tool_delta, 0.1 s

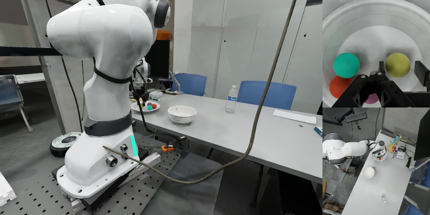R -156 367 1021, -1 100 0, -88 -1 48, 52. Camera 405, 0 36 93, 100 0 0

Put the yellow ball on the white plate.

R502499469500500500501
